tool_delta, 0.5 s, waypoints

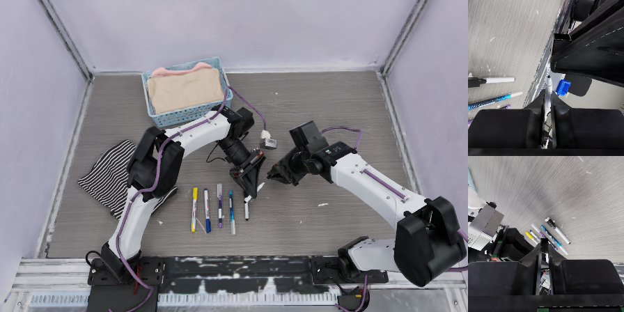R 98 826 407, -34 86 37, 59 51 -63, 11. L 40 839 354, 61 51 -61, 38 -86 -34, 8. Camera 949, -2 87 49, 100 2 0

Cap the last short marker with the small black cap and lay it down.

R497504502498498499489 L500501502500500500492
